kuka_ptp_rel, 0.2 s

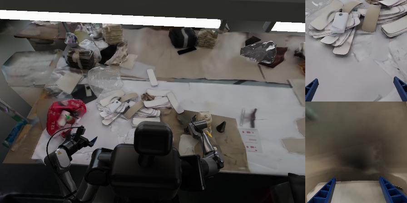R joints -24 -43 19 -83 142 -73 114, 406 -336 23, 23 -3 -97, -11 -99 0, 61. L joints 29 25 55 -124 -87 -78 -39, 248 416 259, 77 -30 -57, -37 -93 -1, 101. Camera -192 -34 1362, 56 2 -83, 6 -100 1

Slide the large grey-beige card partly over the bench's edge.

R: PTP_REL {A1 -0.66, A2 0.62, A3 0.47, A4 2.04, A5 0.10, A6 1.15, A7 -0.55}
R: GRIP(60.3)
